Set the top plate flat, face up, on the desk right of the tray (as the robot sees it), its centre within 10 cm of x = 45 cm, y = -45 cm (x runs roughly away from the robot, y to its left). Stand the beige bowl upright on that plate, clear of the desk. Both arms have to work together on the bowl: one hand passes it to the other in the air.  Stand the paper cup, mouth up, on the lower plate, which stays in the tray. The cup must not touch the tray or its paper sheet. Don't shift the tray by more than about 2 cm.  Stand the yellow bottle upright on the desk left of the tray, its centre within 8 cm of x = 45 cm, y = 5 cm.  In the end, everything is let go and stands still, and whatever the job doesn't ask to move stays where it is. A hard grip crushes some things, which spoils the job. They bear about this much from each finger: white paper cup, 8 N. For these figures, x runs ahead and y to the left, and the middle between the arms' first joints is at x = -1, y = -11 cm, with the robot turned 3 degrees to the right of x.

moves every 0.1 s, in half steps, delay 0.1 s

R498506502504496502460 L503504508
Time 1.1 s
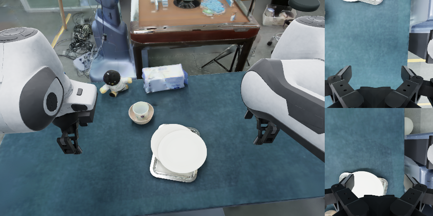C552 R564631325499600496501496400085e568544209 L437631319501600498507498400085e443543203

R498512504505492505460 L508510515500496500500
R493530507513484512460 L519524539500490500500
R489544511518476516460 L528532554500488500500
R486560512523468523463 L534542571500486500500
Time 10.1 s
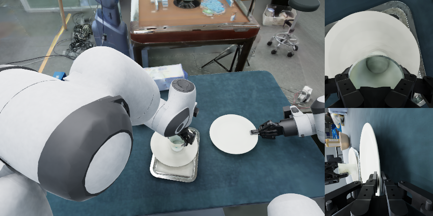C552 R597696362412546509546589495006e642592261 L512691351500600500587500451072e462551280

R500516500 L502502504500500500513
R500510502
R500506502500500498519
R500506502500500498519
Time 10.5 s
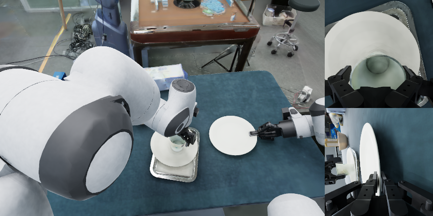C552 R597697362412546509546589495007e642594261 L512692351500600500587500451085e462551280

R500506500500500498518
R498506500500500498509
R498506500
R498504500
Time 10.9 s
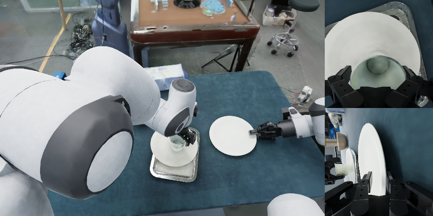C552 R597698362412547509547588495025e642594261 L512692351500600500587500451085e462551280

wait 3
R506502499 L500492500
R512500497 L500484500
R529500497 L500460498
R539498495 L500442498
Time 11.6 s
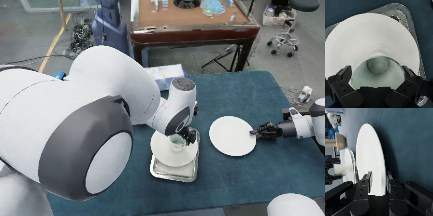C552 R599698362413548509547588495025e642594261 L512689352500600500587500451085e461550278

R545488493500500498500 L494428499
R543478495499500492500 L488428503500498500500
R527444495497498475500 L466446516498490496500
R512414497496498463500 L450464528499484494500
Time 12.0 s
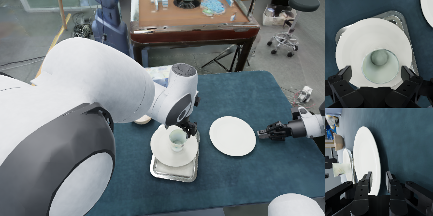C552 R609694361416554509554584494025e639587259 L510674353501600500589499454085e457546272

R478402495495500459500e441374473 L422496547497480492460
R461412493497500461500e435388472 L411510554497474490460
R427442491499498472507 L406520561497472488460
R404456490499496476507 L406522563499472488460
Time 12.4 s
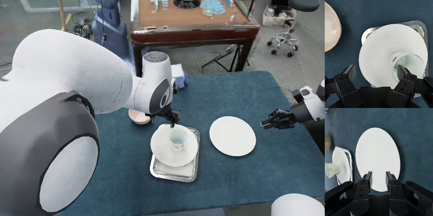C552 R601676361435575506575566494027e627566257 L491675364508600498596492472063e452546274

R376468493498494482505 L406522563499472488469
R370470494500494482500 L405520565499472488479
R368472494502494484500e451460502 L405520565497472488488
R370474492502496484500e453466502 L407520565497472488500
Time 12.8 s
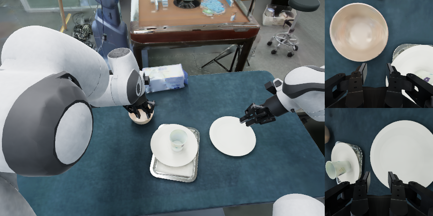C552 R574669360445584502584555498032e614553258 L470679378517599500598483494032e447550282

R372472493500496486500 L419518555497476488500
R374472493500494484500 L432514546499478490500
R370472496500494482500 L460508529499486494500
R368474496500494482500 L476504519498492498500
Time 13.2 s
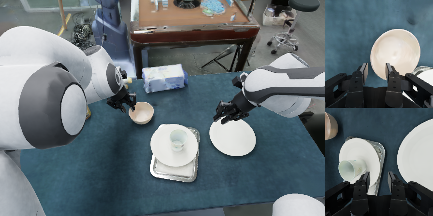C552 R546663359455589500589545503032e601547261 L455683387523597502597477510032e442554288

R371474497500494484500 L493502507
R371472498500494486500 L496500502
R371472498500494484500
R371474497498494484500
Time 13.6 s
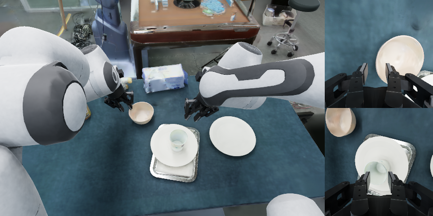C552 R518658358466594499594534508032e583541265 L454683388524597502596476511032e441555290

R387474498500496486500e402488508
R403476500499496488500e407494501
R442488499499498492500
R464492502
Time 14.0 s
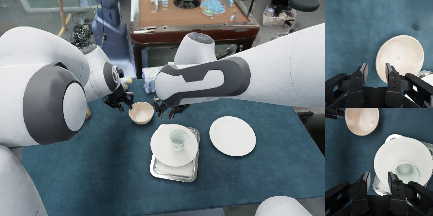C552 R496653357475597498596525511032e567539267 L454683388524597502596476511032e441555290

R490500501
hold
hold
hold
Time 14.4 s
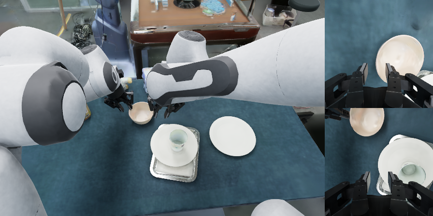C552 R495653357475597498596525511032e564539267 L454683388524597502596476512032e441555290

hold
L502508500
L504516500
L508534503
L512546503
L513548506
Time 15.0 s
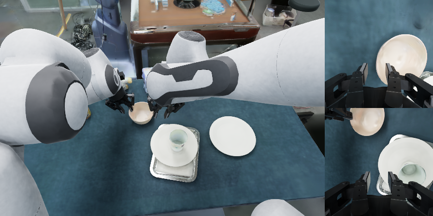C552 R495653357475597498596525511032e564539267 L456689388523597502597477512032e441557292

L513544506
L507528507
L505520505
L502506504
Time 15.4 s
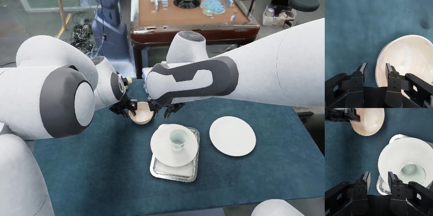C552 R495653357475597498596525511032e564539267 L457695388523597502597477512032e442560296

L502502502
hold
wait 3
L500502502500500500468
L500502502500500500468
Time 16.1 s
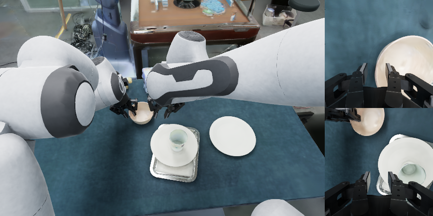C552 R495653357475597498596525511032e564539267 L457695388524597502596476512029e442561296

L500502502500500500472
L500502500500500500481
L500498500500500500490
L500496500
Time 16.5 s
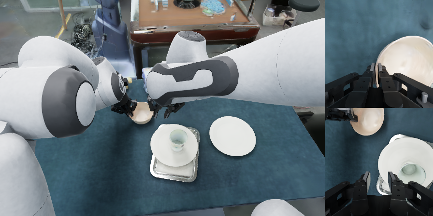C552 R495653357475597498596525511032e564539267 L458695389524597502596476512005e442560296

L500478500
L500458500
L504434482
L506426466
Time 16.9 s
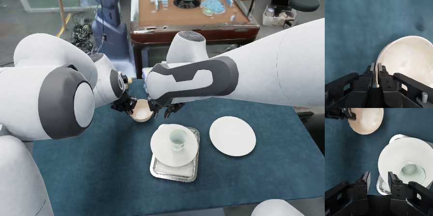C552 R495653357475597498596525511032e564539267 L458688389524597502596476511005e442557291

L515432429
L521440406
L525446390
L525442396
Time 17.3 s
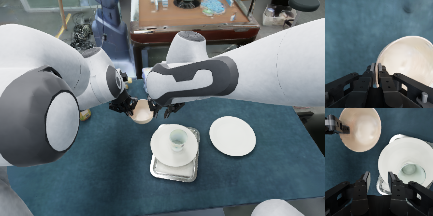C552 R495653357475597498596525511032e564539267 L462675372524597502596476511005e443546275

L521448408
L518454418
L513470445
L506482465
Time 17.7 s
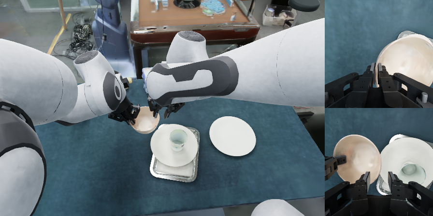C552 R495653357475597498596525511032e564539267 L466665356524597502596476511005e444539259

L502494486
L501498494
hold
hold
